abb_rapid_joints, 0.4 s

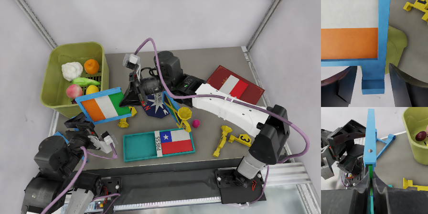R joints 47 103 90 -1 -49 13, 248 147 311, -12 98 -15, 91 4 -41, 4. L joints -13 19 38 -41 4 75, 211 280 256, 88 -28 -37, -43 -17 -89, 60. Camera -33 32 816, 45 -3 -89, -7 -100 -1
T_ROB_R: MoveAbsJ [46.8,102.8,89.6,-1.2,-48.9,12.9], vmax, fine, tool0;
T_ROB_R: g_MoveTo 3.7;
T_ROB_L: MoveAbsJ [-13.5,19.2,38.5,-40.5,4.3,74.8], vmax, fine, tool0;
T_ROB_L: g_MoveTo 59.8;

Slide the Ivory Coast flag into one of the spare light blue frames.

T_ROB_R: g_MoveTo 0.0;
T_ROB_L: MoveAbsJ [-13.0,17.0,40.2,-47.7,4.9,76.2], vmax, fine, tool0;
T_ROB_L: g_MoveTo 60.3;
